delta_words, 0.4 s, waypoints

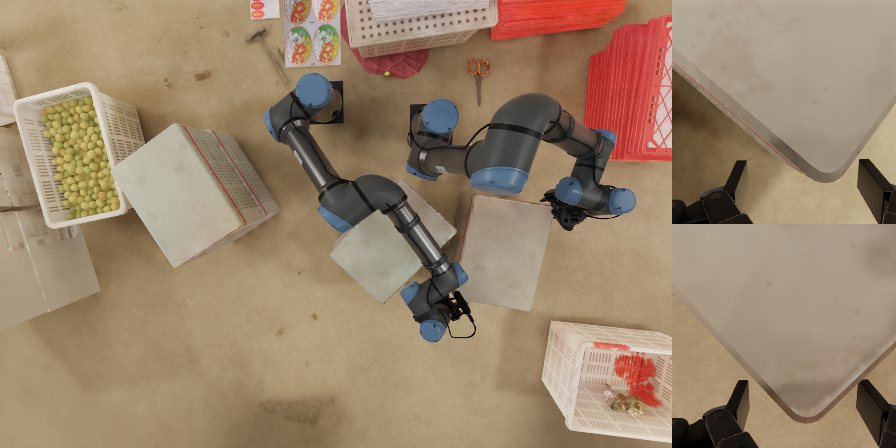R 637 1403 -110, -20 97 -15, -62 -1 78, 73. L 303 1413 -451, 39 91 13, 53 -10 -84, 75. Camera 1617, -11 99 -13, 99 11 0

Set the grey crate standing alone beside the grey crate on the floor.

R right 3 down 4 away 2 tipaway 0 open 1 L right 7 near 7 tipaway 0 close 1
